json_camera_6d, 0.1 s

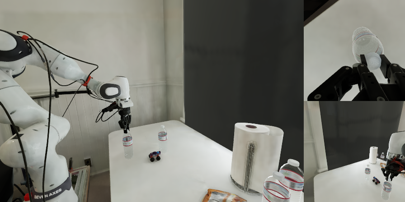R -165 192 797, 6 98 19, 24 -20 95, 28. Camera 533, -5 -98 -19
{"arm": {"position": [-0.165, 0.192, 0.797], "rotation": [-0.969, 0.011, 0.246, 0.239, -0.199, 0.951], "gripper": 0.028}}

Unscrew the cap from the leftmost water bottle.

{"arm": {"position": [-0.163, 0.192, 0.797], "rotation": [-0.969, 0.005, 0.247, 0.241, -0.198, 0.950], "gripper": 0.000}}
